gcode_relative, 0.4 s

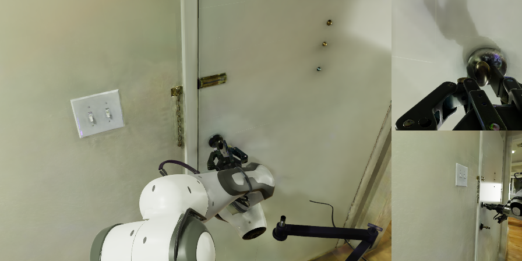R 720 -389 379, 99 -13 8, 13 99 -7, 21. Camera -130 -3 1146, 75 -26 -60, -33 -94 0

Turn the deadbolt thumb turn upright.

G91 G1 X0.3 Y-0.1 Z-0.4 A0.2 B-0.1 C0.2 S46.0
